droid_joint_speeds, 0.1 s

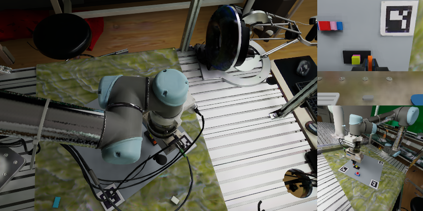R joints -14 -71 93 -112 -89 -37, 602 -25 49, -1 0 -100, 40 -92 0, 7. Camera 494 -272 812, 16 44 -88, 97 -22 7

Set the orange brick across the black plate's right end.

[0.00, 0.04, 0.06, -0.11, 0.00, 0.00, 1.00]
